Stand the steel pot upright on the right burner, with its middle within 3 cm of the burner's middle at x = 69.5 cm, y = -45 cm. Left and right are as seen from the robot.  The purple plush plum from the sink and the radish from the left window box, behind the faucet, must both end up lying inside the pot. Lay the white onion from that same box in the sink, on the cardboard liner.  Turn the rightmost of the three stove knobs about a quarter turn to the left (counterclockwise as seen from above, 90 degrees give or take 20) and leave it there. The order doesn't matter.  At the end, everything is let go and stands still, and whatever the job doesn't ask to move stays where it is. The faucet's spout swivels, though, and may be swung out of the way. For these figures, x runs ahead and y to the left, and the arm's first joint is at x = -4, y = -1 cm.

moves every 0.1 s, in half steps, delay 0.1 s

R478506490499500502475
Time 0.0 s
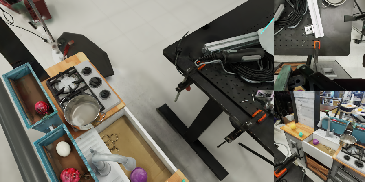C559 R608569308522598504563489423089e660469399

R456512478497500505475
R415524460493498510478
R379534450492496515489
R347544441491494517500
R329550436489494518500
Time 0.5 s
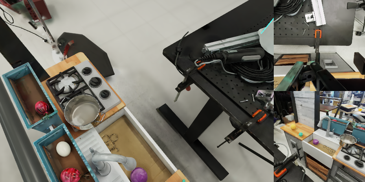C559 R597572303515599498564489424064e656467394

R321556432489494520500
R317558431489492520500
R319560430488492522500
R320562428488492522500
R321564430486492523500
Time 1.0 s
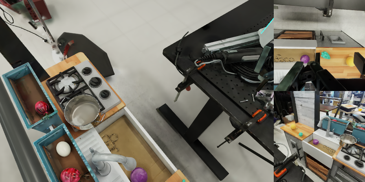C559 R567582291500599489566491426064e638463376

R321564430486492525500
R318566435488492524500
R317568437488492522500
R314570440489492520500
R308570442491492519500
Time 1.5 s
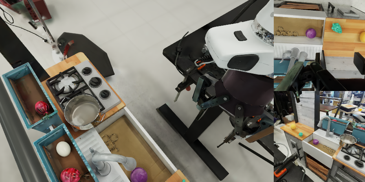C559 R536593280486597479569495428064e617467360

R305572445492494517500
R303572445494494514500
R300574450493494510500
R298574451494496508500
R295574454494496508500
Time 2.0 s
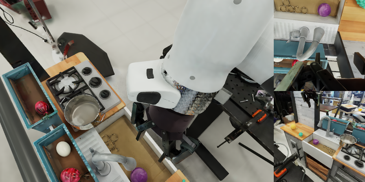C559 R504606273478594475571498430064e594482348

R298576451493496506500
R302578452495496504500
R304580451496496501500
R324578454496496501500
R341574457496496501500
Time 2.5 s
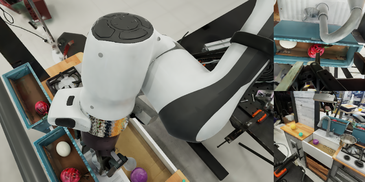C559 R471619269474593473571499430064e575505342

R384566465497496503500
R421558473497496503500
R455538482
R478518490
R488502493
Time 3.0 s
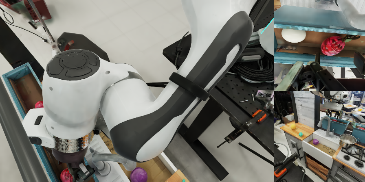C559 R455631265473592472571499430064e567528339

R492492494
R494490495
R497494497
R499496498
hold
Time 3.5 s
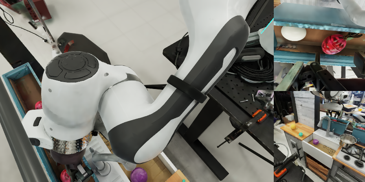C559 R454631264473592471571499430064e566530339

hold
hold
hold
hold
hold
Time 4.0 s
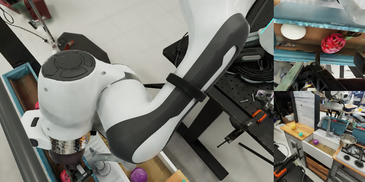C559 R454630264474592471572499431064e566530339

hold
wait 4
R493516498500504500500
R488532493499508498500
R486550489499508498500
R486564487498508501500
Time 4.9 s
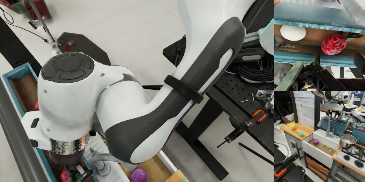C559 R454632264475592471572498431064e566533339

R485562486498506501500
R487554485499506502500
R489536484
R491520484
R494506485
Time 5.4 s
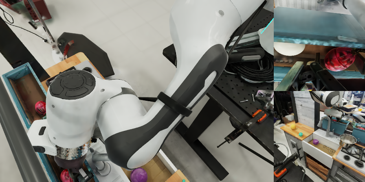C559 R452643264474592471572498430064e565544338

R495500489
R497498490500504500460
R500498492502504499460
R500500494502504499460
R502502493502504499460
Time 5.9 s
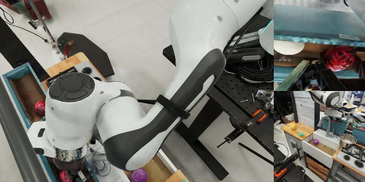C559 R451643263474592470572498430050e566547338

R501502496500504500460
R499502498502504501460
R509482510502502501460
R520464517
R522444525
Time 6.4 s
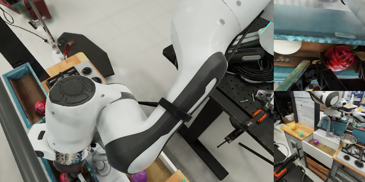C559 R452643261473592471570498429049e566547337

R524426533501502498490
R524418547503506495490
R524418560504510493490
R522426583505516490490
R524434601506522486490
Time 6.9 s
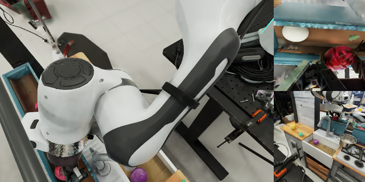C559 R451632265472592473568499427049e566534338

R525448620509528481490
R528458629510532478490
R528474631512540476490
R528488631511546474490
R530508631511550472490
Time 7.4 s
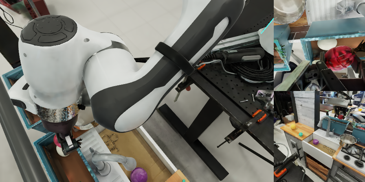C559 R450625286476596485552500415049e566523342

R528522629512554471490
R525542628511554472490
R522558625511554472490
R516576604506546477490
R508588583503538482490
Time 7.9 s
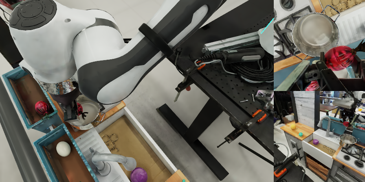C559 R452631311489599503521505402049e565523345

R506586550499524488490
R507580523496514493490
R510550505494508495490
R512524497493504496490
R507504494493504498490
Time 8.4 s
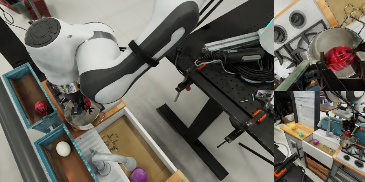C559 R454645321496600508508508401049e562531347

R504496493491502498490
R504496493493502498490
R505498494493502498490
R507498494493502498490
R507500496493502498490
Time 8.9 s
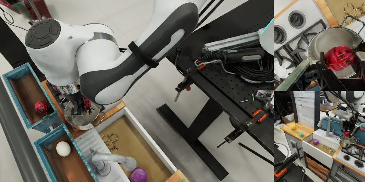C559 R454645321496600507508508401049e562532347

R506500498493500498490
R506500500
R505500503
R506500505
R503498503
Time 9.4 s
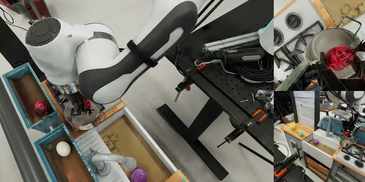C559 R454645320497600505506505400049e562532347

R502496501
R502494499
R501494498
R501496498
R503498495
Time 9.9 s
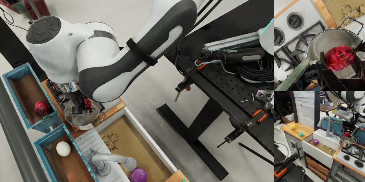C559 R454645321497600505507505400049e562531347

R503500495
R501502496
hold
hold
hold
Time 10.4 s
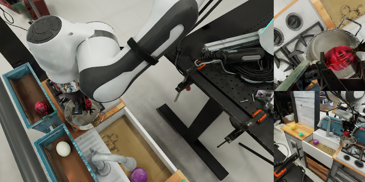C559 R455645320497600504507504400049e562531347

hold
R496514499498506499490
R491526498493512496490
R491544498493514496490
R487560500493514496490
R487574498497512497490
R488582493499508498490
R487576491500506500490
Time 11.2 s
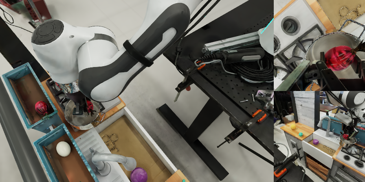C559 R455651321499600500503500400049e561535349

R487564491
R487542491500506500514
R486522494501506502511
R486510494500506500511
R488504495500506500505
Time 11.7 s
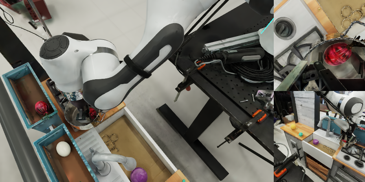C559 R455660320499600500503500400058e560544350

R504486501
R523470506
R526450503500502500500
R525428499
R520404482502490506500
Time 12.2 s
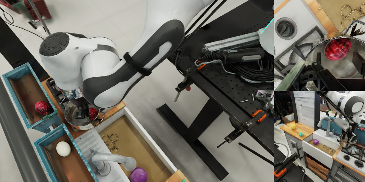C559 R455658321499600500501500400060e560540349

R516390468503480510500
R513384446503466518500
R512382434507454523500
R511390424508448529500
R509400418509444531500
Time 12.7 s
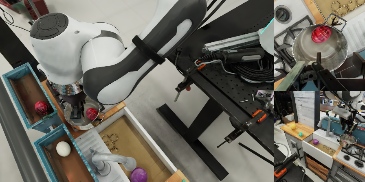C559 R454639312490599498516499401060e564525346

R502418416509444531500
R496434416508444529500
R482458416508446529500
R468476413508448529500
R462494421507454525500
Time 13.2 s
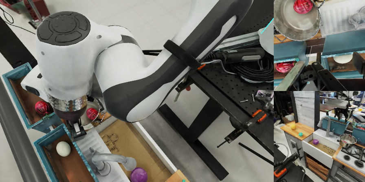C559 R453627293473596494546507412060e569517341

R455504426507460523500
R458516448506472519500
R459524466505480515500
R467520480503488512500
R471512488505492509500
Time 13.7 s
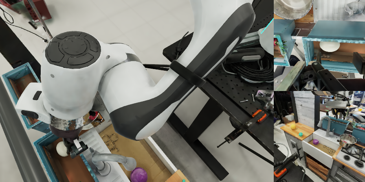C559 R450628283467594489561513421060e569522339

R476502490504492507500
R479496492504494507500
R480494495504494507500
R482496497504494507500
R487498498504496505500
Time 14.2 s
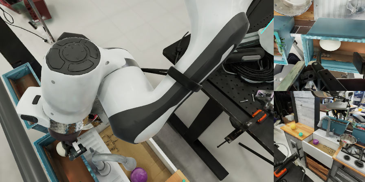C559 R448629282465593489562514423060e568525338

R489502499
R492502500
R494502502
hold
hold
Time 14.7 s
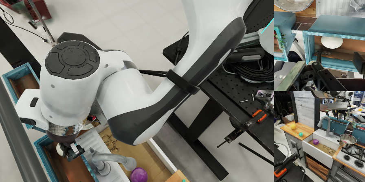C559 R447629282463593490563516424060e567527338

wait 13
R494510495
R485522492
R479538492
R474554491
R473562493
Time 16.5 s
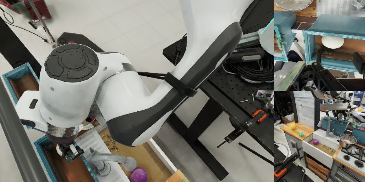C559 R445631281463592490563517424060e567530338

R472564496
R475554499
R475544499
R479530500
R483520499
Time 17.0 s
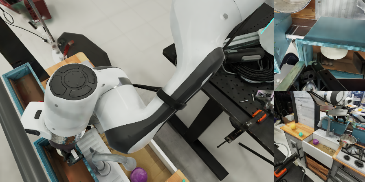C559 R443641281463592491563518424060e566541338

R487512500
R490508501
R492506502499502496460
R493504504499502496460
R495504504499502496460
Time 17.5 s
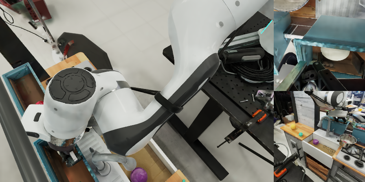C559 R442642280463592490563518425052e565545338

R495506504497502497460
R499514504499502496460
R502518506499502496460
R517500508499502496461
R533482511497502497462
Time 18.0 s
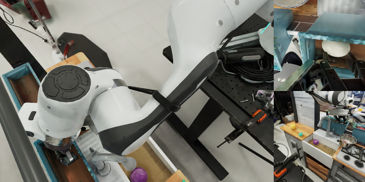C559 R440640280462592491563518424038e565546339

R544456514499502496462
R553432516
R563418517500502494466
R567406516498502494475
R575414520498504492484
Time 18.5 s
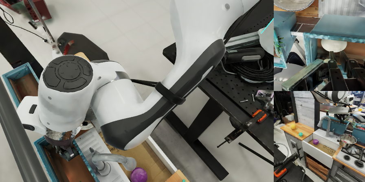C559 R443635282463592491562517424011e566537339

R500500500500500500494
R500500500
R493514496
R493510496
R492498494
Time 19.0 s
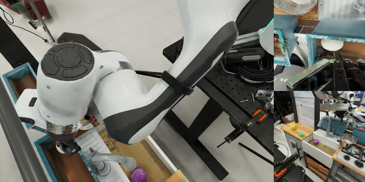C559 R445632284465593491562516424000e567529339

R491486492
R493480492
R494480493
R496484495
R499488498
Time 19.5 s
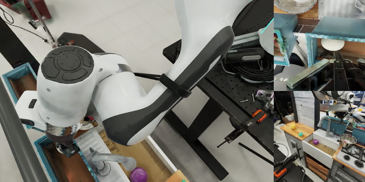C559 R444632283464593491562517424000e566531339

R502492499
R504494501
R507496502
R507496502
R507498502
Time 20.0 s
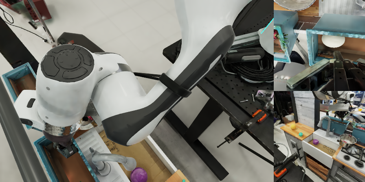C559 R444631283463592490562517424000e566531339

R507500502
R505500503
R503500503
hold
hold
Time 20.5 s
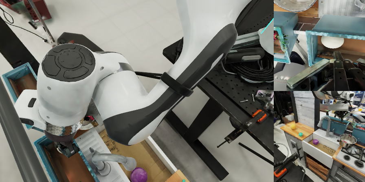C559 R444631283463593491562517424000e567530339

hold
hold
hold
R499500498499500498540
R499500498499500498540
R499504498499504498540
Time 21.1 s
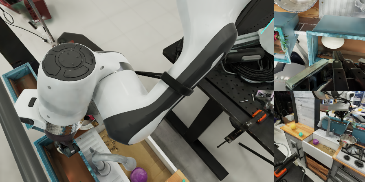C559 R444631283463593491562517424008e567530339

R499506496499508496540
R498510494499516496540
R498514492498524494530
R497516490498528494520
R494520487496526495511
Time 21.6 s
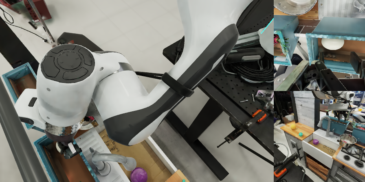C559 R445631284464593493559516421057e567530338

R488530487496522495500
R485540490497516497500
R481546491498512499500
R479550492498510499500
R479548492498508499500
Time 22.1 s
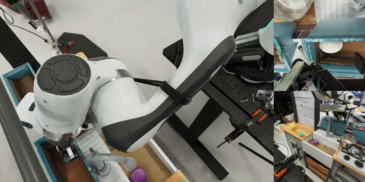C559 R445635283466594495552515416063e567535337

R479542492498508501500
R482532495496506501500
R484526496496506501500
R487518498496506499500
R487512498496506499500
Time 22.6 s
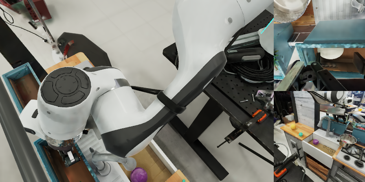C559 R444640282465594496552515416063e566543337

R489510499498508499500
R491512498498506499500
R492512500498506499500
R494512500498506499500
R491508498496506499500
